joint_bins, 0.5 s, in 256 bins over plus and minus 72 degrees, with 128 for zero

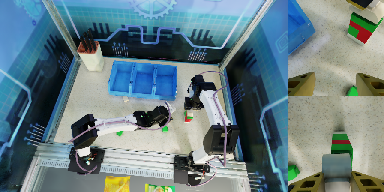R joints 5 95 79 -73 1 3, 296 -281 134, 1 0 -100, 4 -100 0, 31. L joints -65 106 75 -11 -13 -11, 245 -141 143, 50 -56 -66, -75 -66 -1, 47. Camera -84 -30 980, 46 3 -89, 9 -100 1

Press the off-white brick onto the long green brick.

128 128 128 128 128 128 0 128 128 128 128 128 128 125
